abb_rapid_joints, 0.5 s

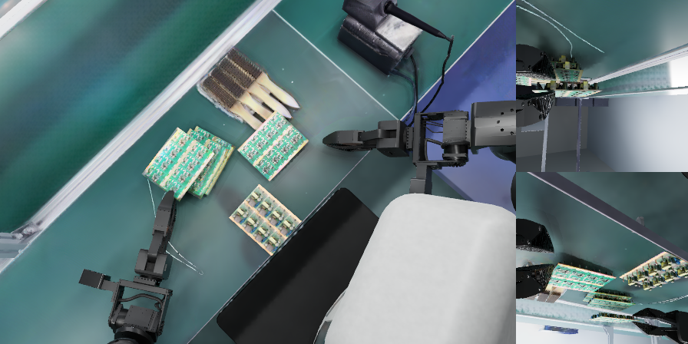R joints 44 -27 -15 -114 75 -37 7, 275 -218 41, 66 52 -54, 43 33 84, 14. L joints -10 41 -38 -75 111 31 -30, 427 98 58, 55 -83 -12, 6 -11 99, 15. Camera 223 52 1030, 12 -12 -99, -71 -70 0
T_ROB_R: MoveAbsJ [44.0,-27.0,-14.7,-114.1,74.8,-37.3,7.3], vmax, fine, tool0;
T_ROB_R: g_MoveTo 13.8;
T_ROB_L: MoveAbsJ [-9.6,41.4,-38.1,-74.9,110.6,31.4,-30.5], vmax, fine, tool0;
T_ROB_L: g_MoveTo 14.9;

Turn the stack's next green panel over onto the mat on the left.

T_ROB_R: g_MoveTo 13.1;
T_ROB_L: MoveAbsJ [-11.1,40.2,-39.4,-71.8,109.6,32.2,-29.9], vmax, fine, tool0;
T_ROB_L: g_MoveTo 27.7;
